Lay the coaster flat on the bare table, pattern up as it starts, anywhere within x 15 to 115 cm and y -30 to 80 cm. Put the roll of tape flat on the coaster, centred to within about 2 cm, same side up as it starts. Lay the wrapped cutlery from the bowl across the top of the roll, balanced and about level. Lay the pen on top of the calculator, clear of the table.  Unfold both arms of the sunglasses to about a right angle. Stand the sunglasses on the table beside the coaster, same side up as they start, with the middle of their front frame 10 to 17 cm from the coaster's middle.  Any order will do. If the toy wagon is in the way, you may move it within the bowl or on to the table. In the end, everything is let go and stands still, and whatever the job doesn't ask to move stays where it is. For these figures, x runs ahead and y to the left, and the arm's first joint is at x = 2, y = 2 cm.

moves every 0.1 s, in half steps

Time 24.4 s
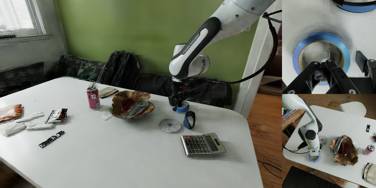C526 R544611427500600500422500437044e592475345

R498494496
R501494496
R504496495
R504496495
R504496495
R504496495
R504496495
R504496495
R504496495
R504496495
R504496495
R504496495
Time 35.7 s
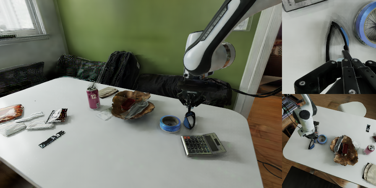C526 R552598397501600499406501535000e596453323

R530532511502520501500
R511540509502510501500
R502548510
R500554513
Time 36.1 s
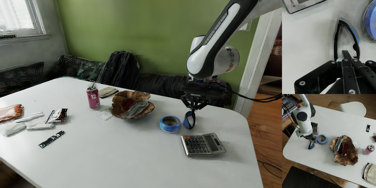C526 R555601396501600499409501541000e595454324

R497546516
R495542519
R492538519
R489534520
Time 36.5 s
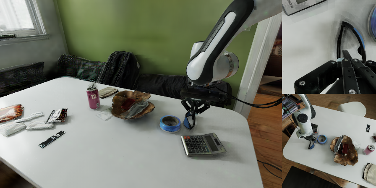C526 R556606396501600499409502542000e594456326

R488534521
R487534523
R487536523
R488534524
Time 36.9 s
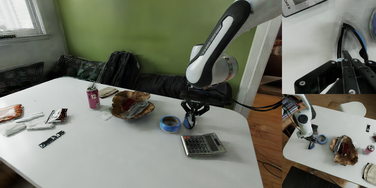C526 R556609395501600500410501543000e593457327

R488528524
R488522524
R488518524
R487516523
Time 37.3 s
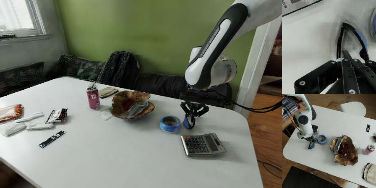C526 R556610396501600500409501542000e592459328

R491514521
R494512513
R496508507
hold
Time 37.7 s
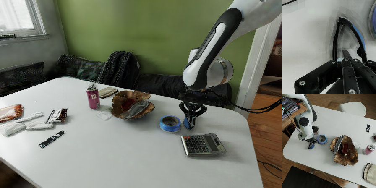C526 R555612398501600500409501541000e591461330

hold
R500496497
R503494497
R503494497
R503496497
R503496497
R503496497
R503496497
R503496497
R503496497
R503496497
R503496497
R503496497
R503496497
R501496498
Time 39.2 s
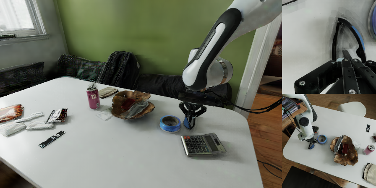C526 R555612398500600500409501541000e591461330

hold
hold
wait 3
R503502503
R505502504
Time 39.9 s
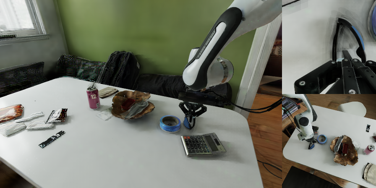C526 R555612398500600500409500541000e591460329

R506502502500498500514
R506502502500498500512
R521502515500498500519
R535500526500498500510
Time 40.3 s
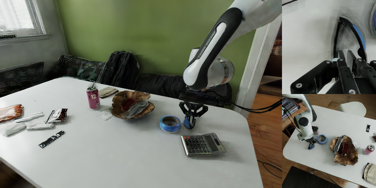C526 R556612398501600500409501541013e591460329

R549500538500500500509
R555502540
R543502530
R527502514499498502506
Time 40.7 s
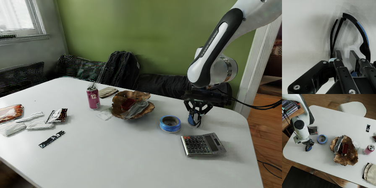C526 R564612404501600500409501542023e593460333

R513504503499498502506
R508506494499498502512
R510506490499498502508
R513508490499498502517
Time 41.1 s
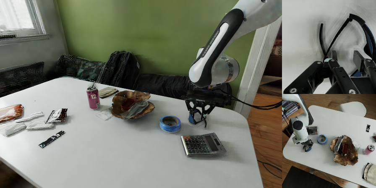C526 R566612404501600500409501541036e594460333

R513508490500498503512
R512506492500500503519
R509506492500500503510
R508504494499498502517
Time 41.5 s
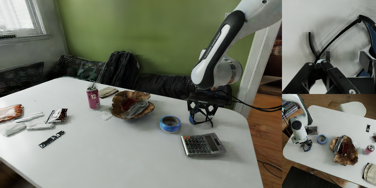C526 R568613403501600500409501541058e594460333

R505504494499498502509
R505504494499498502515
R505506494500500503507
R507508495499500504513
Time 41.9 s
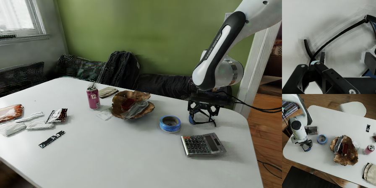C526 R570614402502600500409501541074e594460333

R507510495499498504507
R505506497499498502513
R501504498499498502508
R496502499499500502506
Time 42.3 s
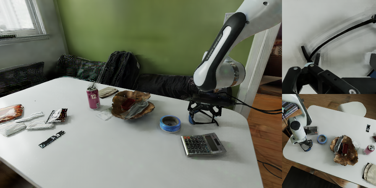C526 R571615402501600500409501541088e595460334

R496502499
R496502499
R496502499
R497502500
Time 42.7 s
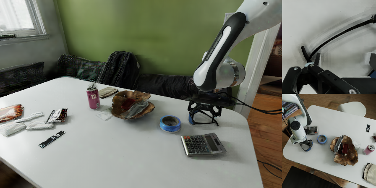C526 R571615402501600500409501541088e595460334

R496500502
hold
R497500503
R497500503
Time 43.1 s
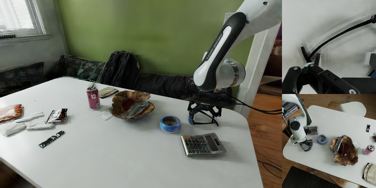C526 R571615402500600500409501541088e595460334

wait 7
R500488500
R500474500
R500454500500500500462
R504440498500500500462
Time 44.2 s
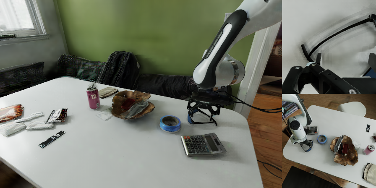C526 R569612403499600501409499541080e596459334

R506428492498498499466
R510422485498498496475
R512440479497452495485
R513462477497408495494
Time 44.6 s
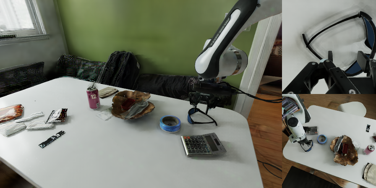C526 R568603404498600502404498529050e600454331

R516482477498372493500
R518494481497356495500
R518498484498348496500
R516498490500344497500
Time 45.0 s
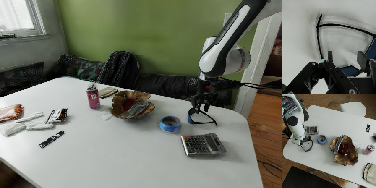C526 R569602403499600500405499467050e604452332

R496494476500388497500
R478492461501434498500
R454490442503464497500
R442488432503478497500
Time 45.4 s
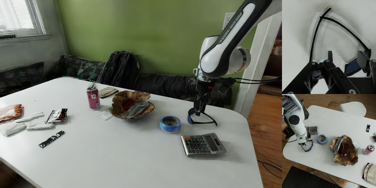C526 R566602400499600499430498429050e607451333

R444488433503484497500
R465490451503492497500
R484510466
R498524477
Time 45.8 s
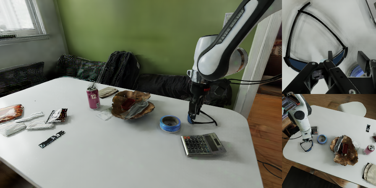C526 R557601392498600499436498423050e605450330

R501534483504502495500
R501538486504502495500
R500540490504502495500
R502540494504504495500
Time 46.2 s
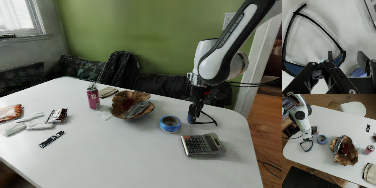C526 R557604390498600499436498423050e603451331

R503538497504504495500
R503536500501504496500
R501534498
R499534502
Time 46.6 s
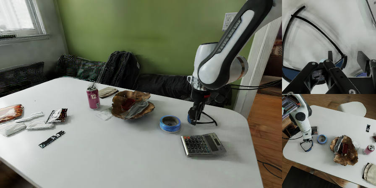C526 R557607390499600499436498423050e602453332

R499528504
R499524504
R499520504
R499516504
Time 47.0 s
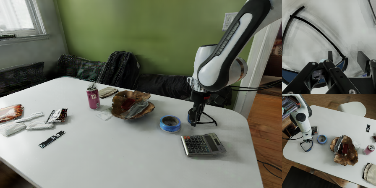C526 R557609390499600499436498423050e601454333

R497514503
R497514503
R497514503
R499510504
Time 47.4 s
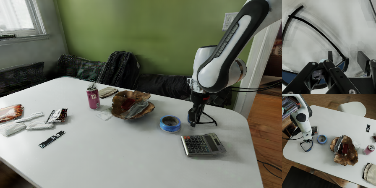C526 R557610390499600499435499424050e601455333

R500506503
hold
hold
hold
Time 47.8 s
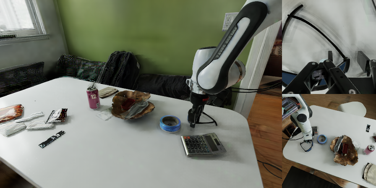C526 R557611390500600499435500424050e600456334

hold
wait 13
R500498497500500500460
R500498497500500500460
R500498497500500500460
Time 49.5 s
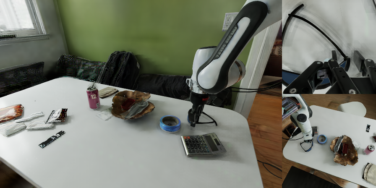C526 R557610391500600500435500424037e600455334

R501500496501500498463
R503500497501500498472
R503500497500500500481
R501500498500500500491
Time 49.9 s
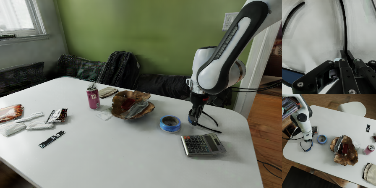C526 R557610390500600500435500424007e600455333

R500500500500500500493
R500500500500500500493
R500500500500500500493
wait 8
R500500500500500500540
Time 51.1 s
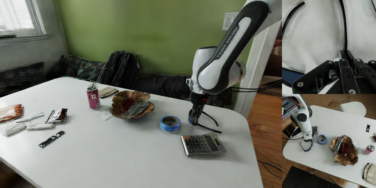C526 R557610390500600500435500424008e600455333

R500500500500500500540
R500500500500500500540
R500500500500500500531
R500500500500500500523
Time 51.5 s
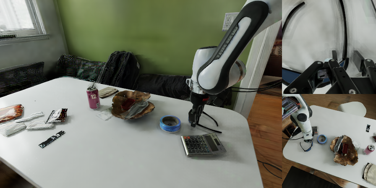C526 R557610390500600500435500424040e600455333

R500500500500500500514
R500500500500500500505
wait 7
R502478501
R500456503
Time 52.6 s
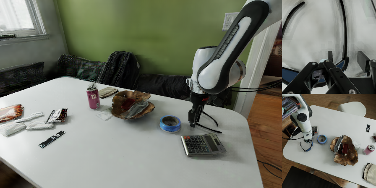C526 R557610390500600500435500424050e600455333

R517436524500492500500
R533424545498484499500
R550442565498476499500
R559464577496470499500
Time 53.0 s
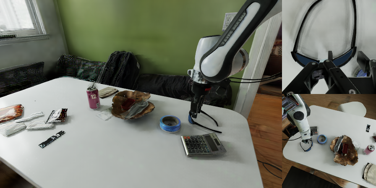C526 R561600397500600502440501420050e606451331

R559486579496466499500
R551502580496464499500
R542510581496464499500
R533516576496464499500
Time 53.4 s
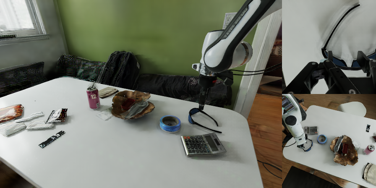C526 R571597409500600502452502412050e611450335

R517520558496472499500
R506538543496478499500
R497550532496484499500
R495558525494486501500
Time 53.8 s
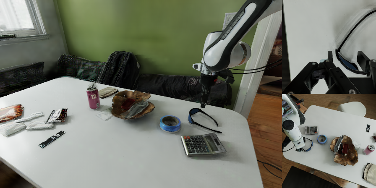C526 R574599414500600502459502409050e612452339

R495558525494486501500
R493546525497488500500
R491540524499492502500
R488536518499492502500
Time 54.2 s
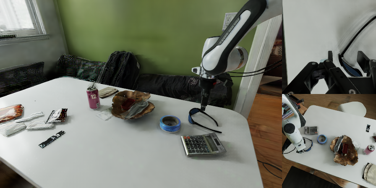C526 R575604415501600500462501408050e611455342

R487536515499494502500
R487538515500494503500
R487540515500494503500
R489540514500494503500
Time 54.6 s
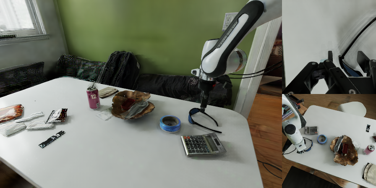C526 R575606415501600500462501407050e610457343

R489534514499494502500
R487528515499494502500
R487522515500494503500
R487520515500494503500
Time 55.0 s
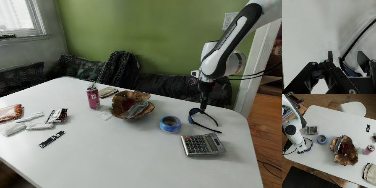C526 R575608415501600500462501407050e610458344

R489520514500494503500
R489520514500494503500
R493518512
R495514509
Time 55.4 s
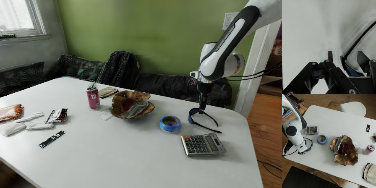C526 R574610417500600501464501407050e609459345

R496508505
R496502502
R496498499
R497496497
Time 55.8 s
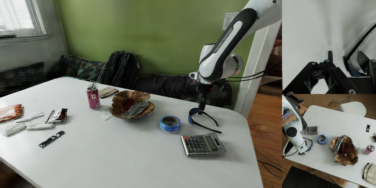C526 R574611417500600500465500406050e609461346

R500496497
R501496496
R503496497
R503496497
R503496497
R503496497
R503496497
R503496497
R503496497
R503496497
R503496497
R503496497
R503496497
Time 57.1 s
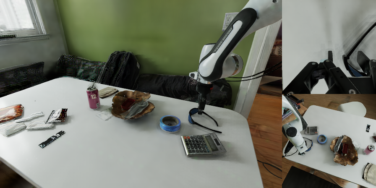C526 R573611417500600500465500406050e609461346

R503498497
hold
hold
hold
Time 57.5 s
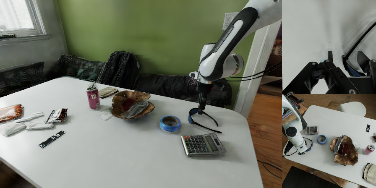C526 R574610417500600500465500406050e609460346

hold
hold
R500500500498500499460
R500500500498500499460
R500500500498500499460
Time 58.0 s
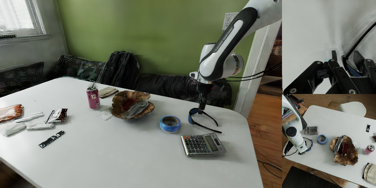C526 R574610417500600500465500406037e609460346

R500500500498500499463
R500500500498500499472
R500500500498500499482
R499500502500500500491
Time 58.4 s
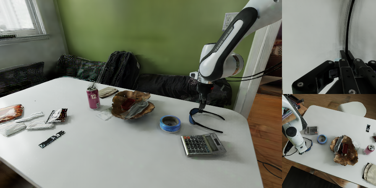C526 R574610417500600500464500407007e609460346

R499500502500500500493
R497500503500500500493
R497500503500500500493
hold
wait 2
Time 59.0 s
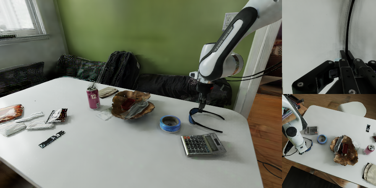C526 R574610417500600500465500406007e609460346

hold
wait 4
R500502500500500500531
R500502500500500500531
R500502500500500500529
